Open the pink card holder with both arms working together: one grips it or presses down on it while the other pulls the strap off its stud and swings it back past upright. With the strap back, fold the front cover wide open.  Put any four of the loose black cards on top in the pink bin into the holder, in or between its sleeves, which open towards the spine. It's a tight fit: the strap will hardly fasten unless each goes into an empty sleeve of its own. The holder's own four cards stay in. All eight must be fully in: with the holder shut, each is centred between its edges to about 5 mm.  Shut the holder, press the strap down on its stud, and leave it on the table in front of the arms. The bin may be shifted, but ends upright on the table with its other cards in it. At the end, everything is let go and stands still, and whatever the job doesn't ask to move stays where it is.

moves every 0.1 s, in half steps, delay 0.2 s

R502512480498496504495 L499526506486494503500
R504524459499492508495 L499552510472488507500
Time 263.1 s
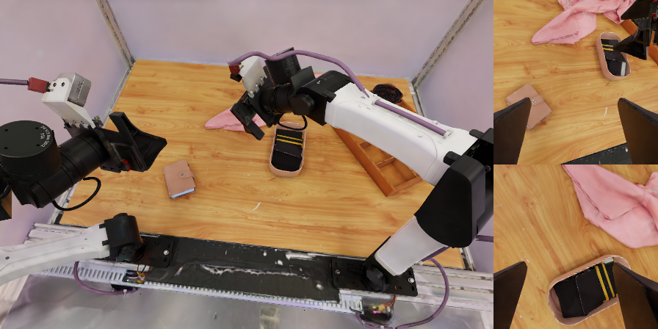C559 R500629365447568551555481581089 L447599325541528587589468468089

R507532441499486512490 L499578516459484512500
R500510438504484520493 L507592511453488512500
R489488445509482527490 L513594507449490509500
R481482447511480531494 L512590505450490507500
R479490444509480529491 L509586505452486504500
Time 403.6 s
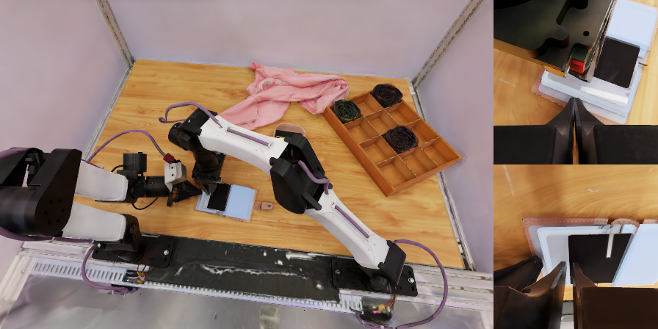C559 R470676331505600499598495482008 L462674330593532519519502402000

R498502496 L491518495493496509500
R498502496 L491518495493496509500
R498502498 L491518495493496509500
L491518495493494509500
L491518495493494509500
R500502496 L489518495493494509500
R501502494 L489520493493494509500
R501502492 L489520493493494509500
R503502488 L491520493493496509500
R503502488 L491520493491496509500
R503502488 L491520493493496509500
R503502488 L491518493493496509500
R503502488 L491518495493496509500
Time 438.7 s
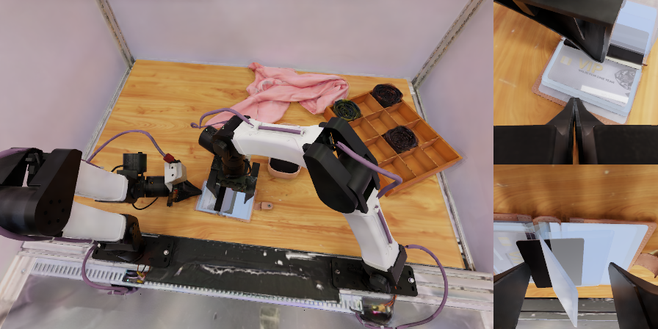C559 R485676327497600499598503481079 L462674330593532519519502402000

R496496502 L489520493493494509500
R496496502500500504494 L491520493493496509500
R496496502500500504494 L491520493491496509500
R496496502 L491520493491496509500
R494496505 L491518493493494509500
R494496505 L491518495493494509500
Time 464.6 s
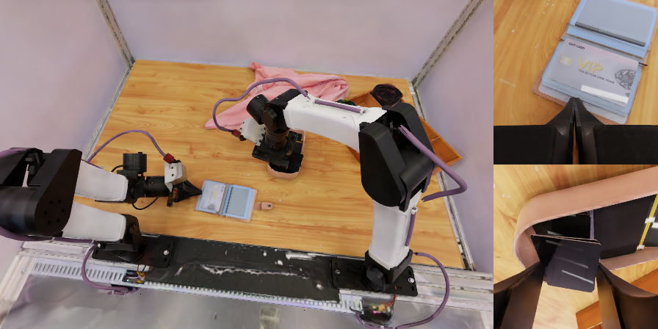C559 R524667354505598519535481592053 L462674330593532519519502402000

R493530507 L491518493493496509500
R493530507 L491518493493496509500
R492532505 L491520493491496509500
R494528505 L491518495493496509500
R494526505 L491518495493496509500
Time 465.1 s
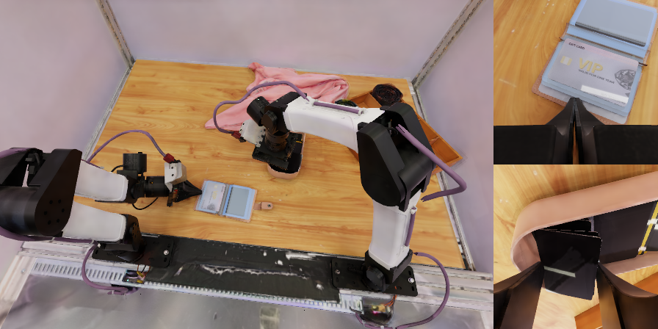C559 R524669354505598520535480592053 L462674330593532519519502402000

R494522503 L491518495493496509500
R494522503 L489518495493494509500
R494522503 L491518495493496509500
R494522503 L491518495493496509500
R494522503 L491518495493496509500
R494522503 L491518495493494509500
R494522503500502500514 L491518495493496509500
R494522503500502500507 L489518495493494509500
R496520504500502500505 L489520493493494509500
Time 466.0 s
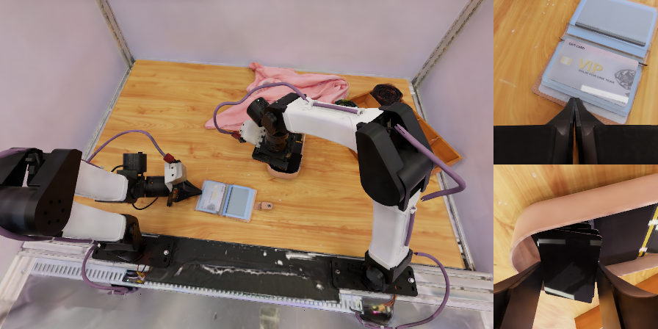C559 R524669354505598520535480592054 L462674330593532519519502402000

R498506504 L491518495493496509500
R496488504 L491518495493496509500
R494488503 L491520493493496509500
R496488502 L491518495493494509500
R496488504 L491518495493496509500
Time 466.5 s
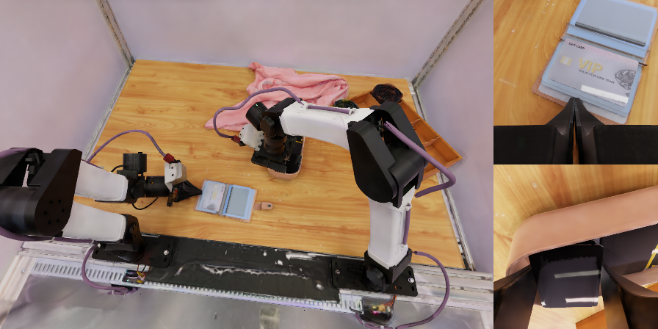C559 R524673354506598519535480592060 L462674330593532519519502402000

R498488504 L491518493493494509500
R496488504 L489520493493494509500
R496488504 L489520493493494509500
R496488502 L489520493493494509500
R498488504 L491520493491496509500
R498488504 L491520493491496509500
R498490504 L491520493491496509500
R498492502 L491518495493496509500
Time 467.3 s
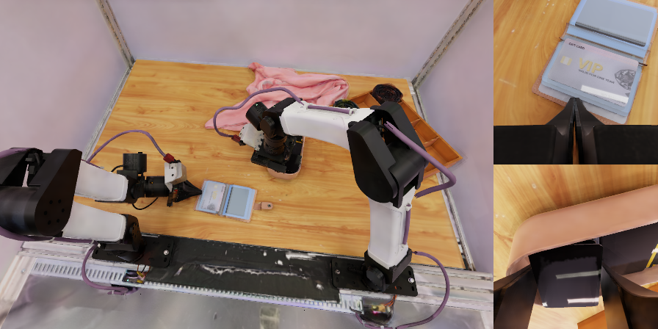C559 R524673354505598519536480591060 L462674330593532519519502402000

R498494502 L491518495493496509500
L491518495493496509500
L491518495493494509500
L491518495493494509500
R504502498 L489518495493494509500
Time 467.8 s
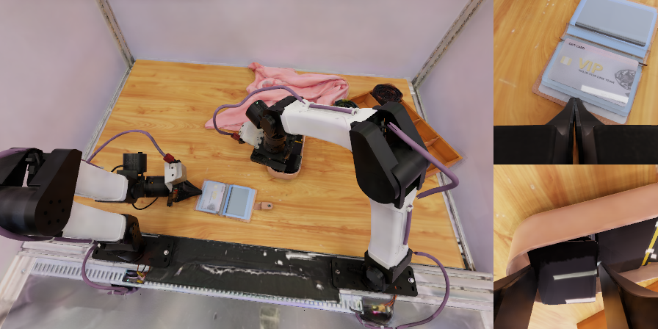C559 R523672355504598520536479591060 L462674330593532519519502402000

R504502498 L489520493493494509500
R504502498 L489520493493494509500
R504502498 L491520493491496509500
L491520493491496509500
L491520493491496509500
L491518495493496509500
R500500498500500500507 L489518495493494509500
R500500498500500500507 L491518495493496509500
R500498498497500492506 L491518495493496509500
R500494496495500486500 L491518495493496509500
R498492496492500481500 L491518495493494509500
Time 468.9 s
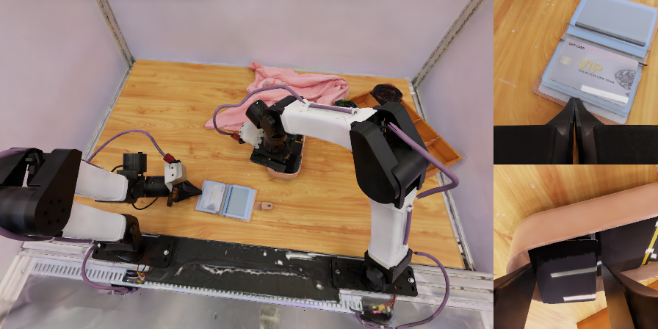C559 R524672355505598520536480591066 L462674330593532519519502402000

R497500494490500475500 L491518495493494509500
R503514486485500469500 L491518495493496509500
R510518481485502465500 L489520493493494509500
R514518481487504471500 L489520493493494509500
R515516485492504479500 L489518493493494509500
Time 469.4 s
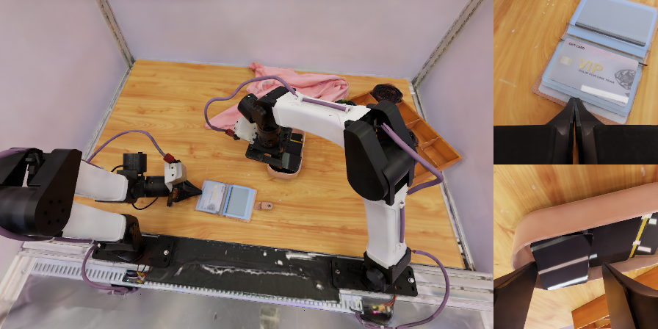C559 R521668356512598517533480592067 L462674330593532519519502402000

R515516487495504484500 L491520493491496509500
R513518491495504488500 L491520493491496509500
R509520493497504490500 L491518493493496509500
R506520495497504492500 L491518495493496509500
R504518496497504492500 L491518495493496509500
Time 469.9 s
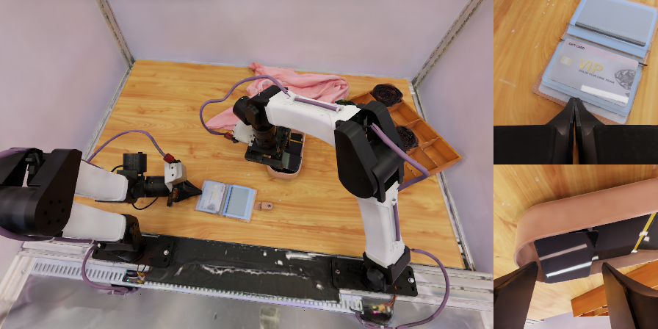C559 R522667355517597515532480593067 L462674330593532519519502402000

R502514496497502494500 L491518495493496509500
R500504498 L489518495493494509500
L489518495493494509500
R500496502 L491518495493496509500
L491518495493496509500
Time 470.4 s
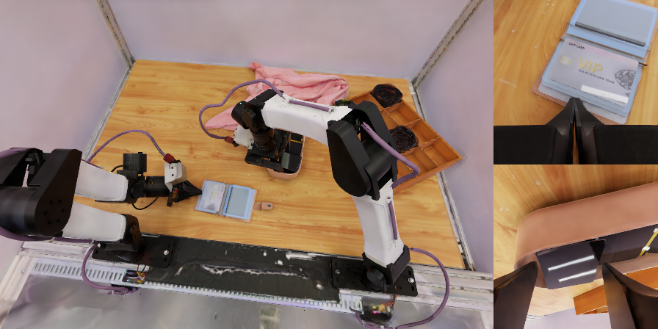C559 R523670354521597513532480593067 L462674330593532519519502402000

L491518495493496509500
L491518495493496509500
R498496502499502506500 L491518495493496509500
R498496502497504512500 L489518495493494509500
R496494502496506518493 L489518495493494509500
R494494503494508523493 L491518495493496509500
R494492503496508520495 L491518495493496509500
R494490503499504516500 L491518495493496509500
R492488501501502514500 L491518495493496509500
R492488501501502512500 L491518495493494509500
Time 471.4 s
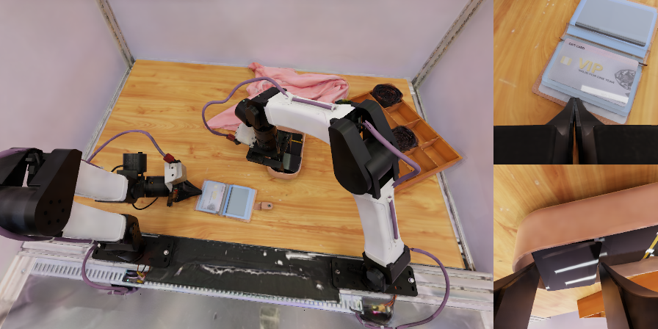C559 R523671354518598509536485592061 L462674330593532519519502402000

R492486501501502512500 L491518495493496509500
R494488501503500510500 L489518495493494509500
R498494500 L489520493493494509500
L491518495493496509500
R502508500 L491518495493496509500
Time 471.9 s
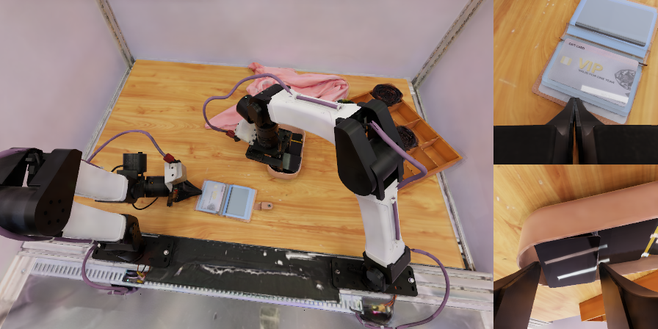C559 R522668354512599511537485592061 L462674330593532519519502402000

R502508500 L491518493493496509500
R502508500 L491518495493496509500
R502506500 L491518495493496509500
R502506498 L491518495493496509500
R502506498 L491518495493494509500
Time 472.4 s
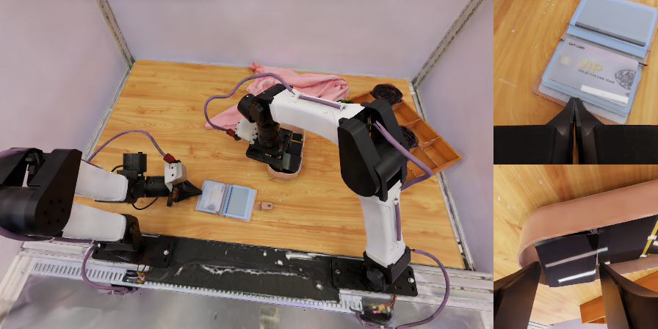C559 R522668354512599511538486592061 L462674330593532519519502402000

R502506500 L491518495493494509500
R502506500 L489518495493494509500
R502506498 L489520493493494509500
R502504500 L489520493491494509500
R502504498 L491520493491496509500
R502504498 L491520493491496509500
R502504498 L491518493493496509500
R500504498 L491518495493496509500
R500504498 L491518495493496509500
R500504498 L491518495493496509500
L491518495493494509500
L491518495493494509500
L489518495493494509500
L489520493493494509500
R500500500 L489520493493494509500
L491520493491496509500
L491520493491496509500
L491520493491496509500
L491518495493496509500
L491518495493494509500
L491518495493496509500
L489518495493494509500
L489520493493494509500
L491518495493494509500
L491518495493496509500
R500502500 L491520493491496509500
L489520493491494509500
L489518495493494509500
L491518495493496509500
L491518495493496509500
L491518495493496509500
L491518495493494509500
L491518495493494509500
L489518495493494509500
L489520493493494509500
L489520493493494509500
L491520493493496509500
R500502500 L491520493491496509500
L491520493491496509500
R500502502 L491520493491496509500
L491518495493494509500
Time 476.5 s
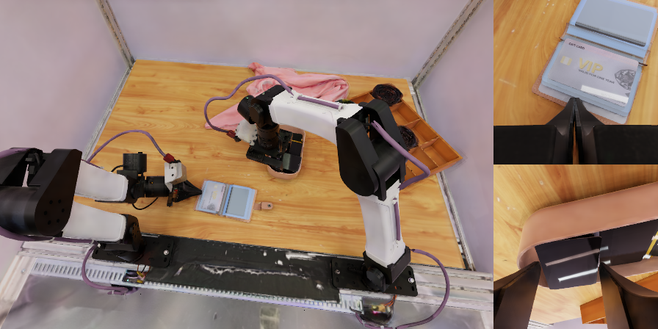C559 R522669354512599510537486592061 L462674330593532519519502402000

L491518495493496509500
L489518495493494509500
L489520493493494509500
L491518495493496509500
L491518493493496509500
L491518493493496509500
L489518495493494509500
R498500500500500500495 L491518495493496509500
R498500502500500500495 L491518495493496509500
L491518495493496509500
L491518495493496509500
R498496500 L491518495493496509500
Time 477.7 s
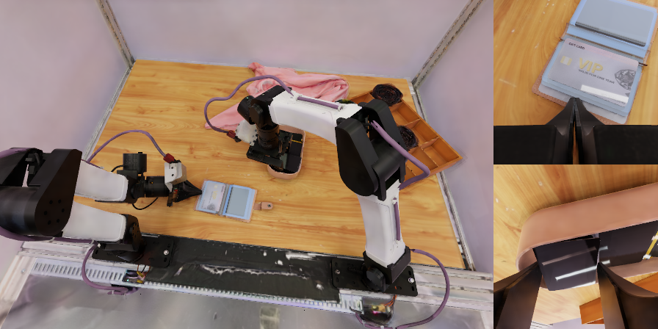C559 R522670354513599510537486592056 L462674330593532519519502402000

R498494500 L489518495493494509500
R498494500500500502495 L489518495493494509500
R498494502500502502495 L491518495493496509500
R498494500 L491518495493496509500
R498494500 L491518495493496509500
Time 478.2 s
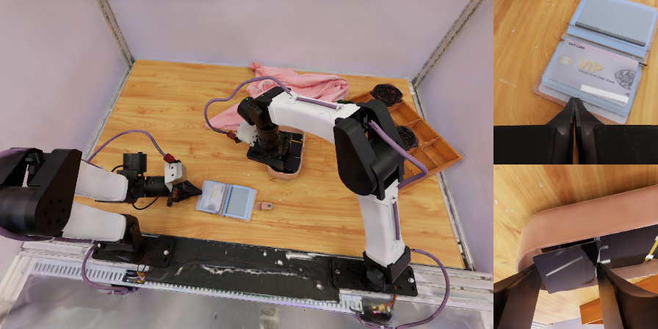C559 R522670354513599510537486592052 L462674330593532519519502402000

R500496500 L491518495493496509500
R500496500 L491518495493496509500
R500496500500500500495 L491518495493494509500
R500496502502500500495 L489518495493494509500
R500496502 L489518495493494509500
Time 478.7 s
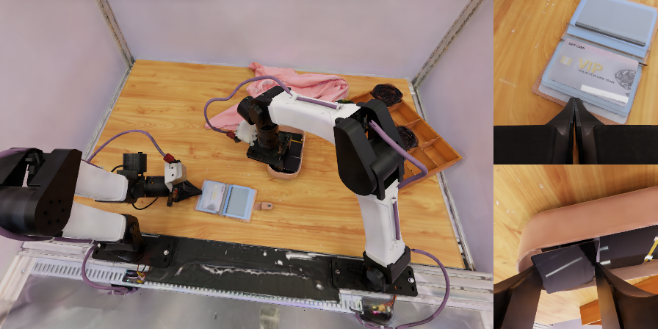C559 R522670354512599510537486592052 L462674330593532519519502402000

R500498500502500500506 L489520493493494509500
L491518493493496509500
L491518493493496509500
L491520493491496509500
L491518495493496509500
L491518495493496509500
L491518495493494509500
L491518495493494509500
R502498498 L489518495493494509500
L489520493493494509500
L489520493493494509500
L491520493493496509500
L491520493491496509500
L491520493491496509500
L491518493491496509500
L491518495493496509500
L491518495493494509500
L489518495493494509500
L489518495493494509500
R502494500 L489520493493494509500
R502488500 L491518493493496509500
R500482502 L491518493493496509500
R498478502 L491520493491496509500
R498480502 L491518495493496509500
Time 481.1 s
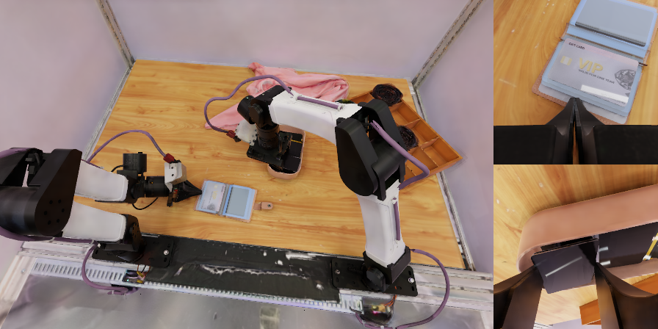C559 R522669354512599510537486592051 L462674330593532519519502402000

R496482504 L491518495493496509500
R495484509 L491518495493494509500
R493484509 L489518495493494509500
R493484511 L489518495493494509500
R493486509 L489520493493494509500
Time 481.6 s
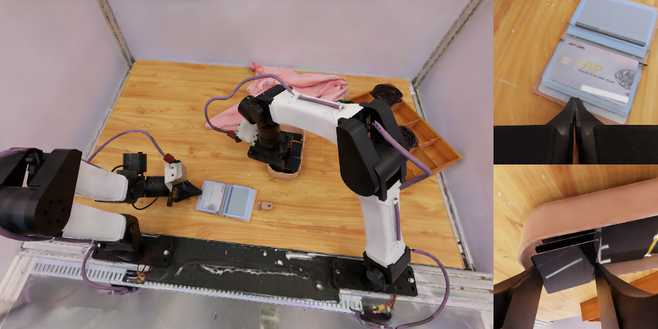C559 R523668353513599509537487592051 L462674330593532519519502402000

R497492506 L491518493493496509500
L491518493493496509500
L491518493493496509500
L491518495493496509500
L491518495493496509500
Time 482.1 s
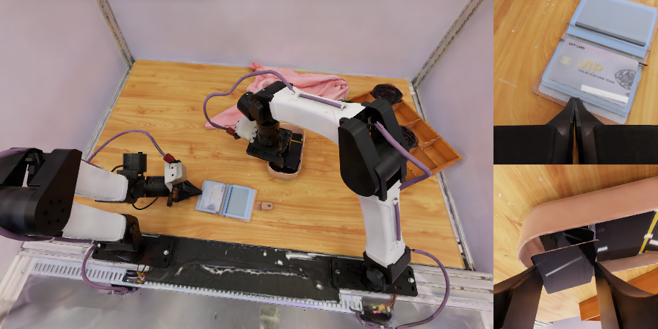C559 R522667354512599510537486592051 L462674330593532519519502402000

L491518495493494509500
R500492502 L489518495493494509500
R500482502 L489518495493494509500
R489474495498516502500 L489520493493496509500
R479472486498530502500 L491518493493496509500
R468480475496544502500 L491518495493496509500
R461494463492552501500 L491518495493496509500
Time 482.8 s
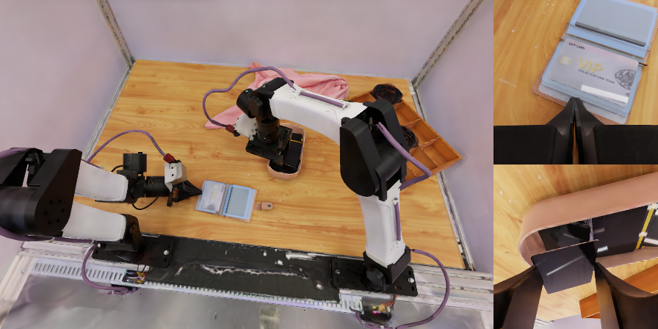C559 R520662356511599512542485589051 L462674330593532519519502402000

R451514448486554499500 L491518495493494509500
R445528443484556499500 L491518495493494509500
R442538437482556500500 L489518495493494509500
R438538437482558500500 L489520493491494509500
R432538440484558501500 L489520493493494509500
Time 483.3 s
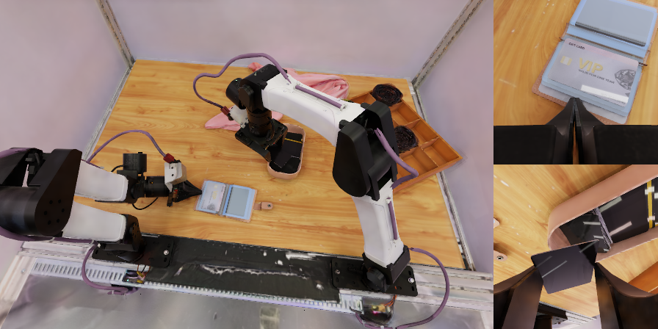C559 R512657351510599510567486572051 L462674330593532519519502402000

R428540440484560501500 L491520493493496509500
R430544436484560501500 L491518493493496509500
R428546436484560499500 L491520493491494509500
R430550438484560499500 L491518493491494509500
R428552440486560501500 L491518495493494509500
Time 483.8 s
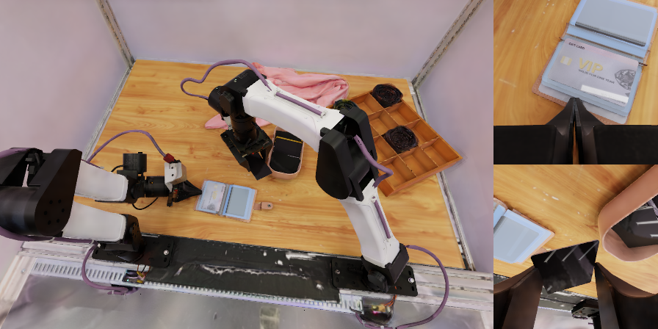C559 R499659343508600504588491547051 L462674330593532519519502402000

R432556442486560501500 L489520493493494509500
R437556447486558501500 L489520493493494509500
R450552462488544499500 L489520493493494509500
R455554470488540501500 L491520493491496509500
R459552474490536501500 L491520493491496509500
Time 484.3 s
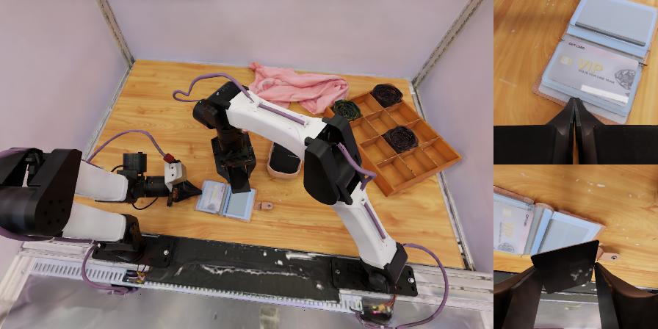C559 R488663335506600498598494517051 L462674330593532519519502402000

R461552473490534501500 L491520493491494509500
R468550475492526501500 L491518495493494509500
R472554474490524499500 L489518495493494509500
R478558476490522499500 L489520493493494509500
R484562475490520497500 L489520493491494509500
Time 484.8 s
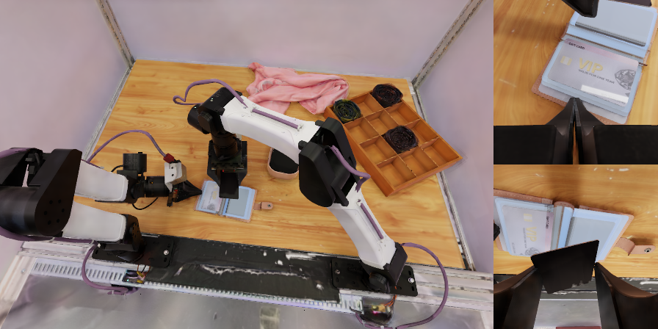C559 R483664333503600497600497498051 L462674330593532519519502402000

R486564475488520495500 L491520493491496509500
R484560475490518497500 L491520493491496509500
R484556475490516497500 L491518493493496509500
R490556477490512497500 L491518495493494509500
R496552478489506495500 L491518495493494509500
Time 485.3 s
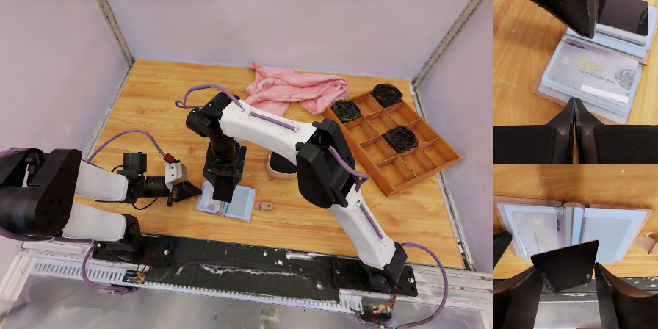C559 R480667332501600496599498486051 L462674330593532519519502402000

R498548480489502495500 L489518495493494509500
R500544482489500495500 L489520493491494509500
R500544482489500495500 L489520493491494509500
R500544482489500495500 L491520493493496509500
R502542482491500495500 L491518495493496509500
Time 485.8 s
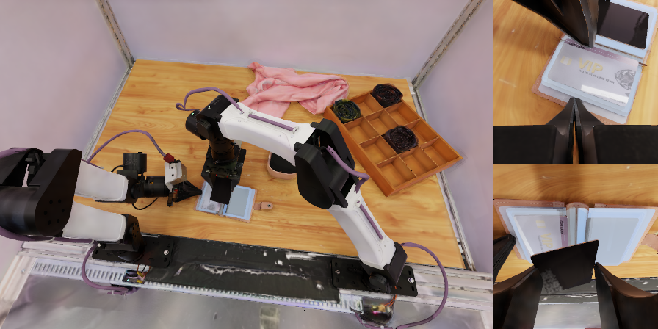C559 R479668331501600495599499483051 L462674330593532519519502402000

R503532486493498495500 L491518495493496509500
R499514492 L491518495493494509500
R496498500 L491518495493496509500
R496492504 L489518495493494509500
R499492506 L489520493493494509500
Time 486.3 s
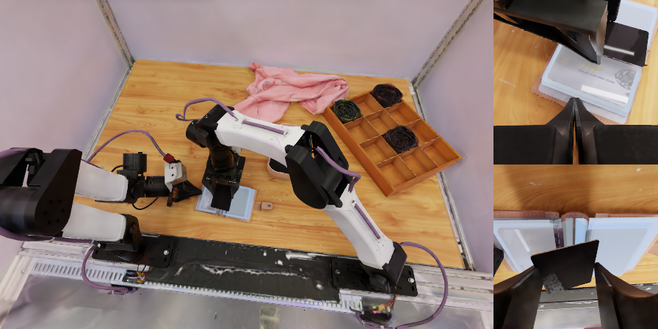C559 R480674328504600491598495483051 L462674330593532519519502402000

R499492506 L491518493493496509500
R498492504 L491518495493496509500
R498492504 L491520493493496509500
R499492506 L491518495493494509500
R498492504 L491518495493494509500
R498492504 L489520493493494509500
R500494502 L489520493491494509500
R500496502 L489520493493494509500
R502496502 L491520493491496509500
L491520493491496509500
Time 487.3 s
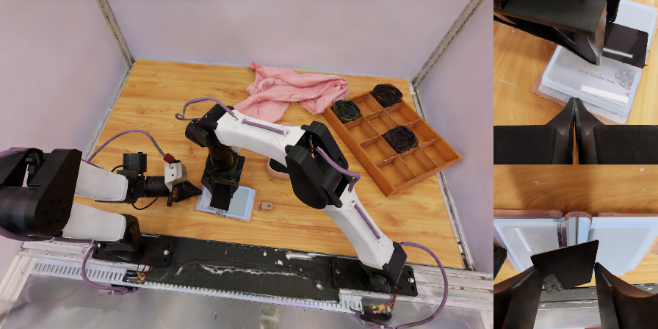C559 R479674329503600492599496483051 L462674330593532519519502402000

L491520493491496509500
L491518495493494509500
L491518495493496509500
R500500498 L489518495493494509500
R500502498 L489520493493494509500
R500504498 L491518495493494509500
R500506500 L491518493493496509500
R500510500 L491520493491496509500
R500512500 L489520493493494509500
R500512500 L491518495493494509500
R500512500 L491518495493496509500
R500512500 L491520493491496509500
R500512500 L489520493493494509500
R502512500 L489518495493494509500
R504510498 L491518495493496509500
R504510498 L491520493491496509500
R506508495 L491518493493496509500
R504506498 L489518495493494509500
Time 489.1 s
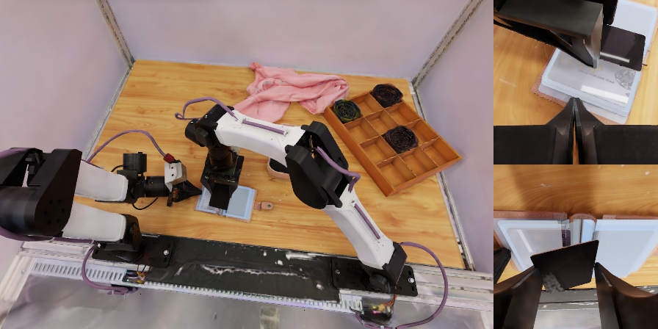C559 R479674329502600492599497483051 L462674330593532519519502402000

R504504498 L491518495493496509500
L491518495493496509500
L491518495493496509500
L489518495493494509500
R500502500 L491518495493494509500
R500504500 L491518495493496509500
R500506500 L491518493493496509500
R500508500 L489520493493494509500
R502508500 L489518495493494509500
R502510500 L491518495493496509500
R502510498 L491520493491496509500
R500506500 L491518495493496509500
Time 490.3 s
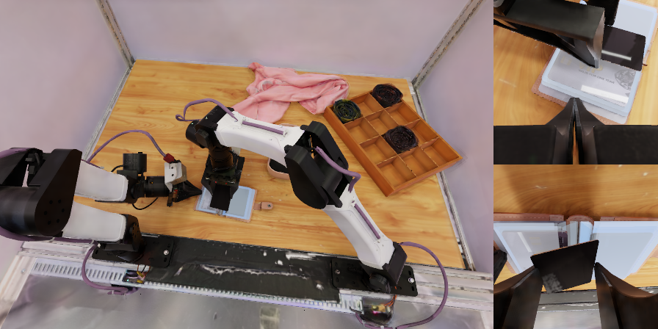C559 R479675329503600492599496483051 L462674330593532519519502402000

R498504500 L489518495493494509500
L491518495493494509500
L491518495493496509500
L491518493493496509500
L489520493493494509500
L489518495493494509500
L491518495493496509500
L491518493491496509500
R498502500500500502500 L491518495493496509500
R496502500 L491518495493494509500
L491518495493496509500
L489518495493494509500
R500502500500500500514 L489520493493494509500
L491518495493496509500
